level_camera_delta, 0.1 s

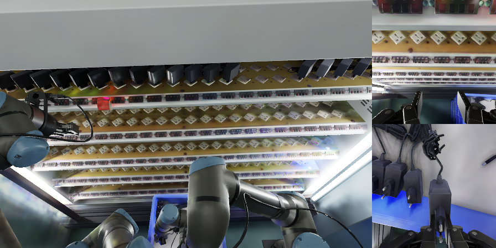R -174 1158 233, -25 96 -9, 31 -1 -95, 14. L -451 537 447, 0 88 47, 100 -2 3, 54. Camera 948, -2 74 67, 100 2 0

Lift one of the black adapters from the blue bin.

R528442549489504509486 L500500500500500500501
